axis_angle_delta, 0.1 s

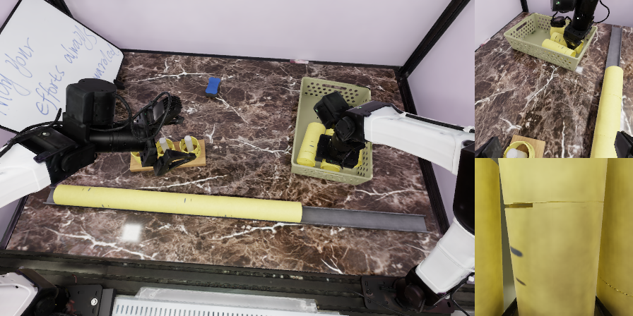R 345 -283 34, 15 -14 -98, -30 -95 9, 52. L 308 102 220, 26 -84 -47, -95 -30 1, 92. Camera 0 5 724, 45 -3 -89, -2 -100 2

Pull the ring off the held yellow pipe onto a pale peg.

right position: 0.0 0.0 0.0; gripper: 1.2
left gripper: 9.2
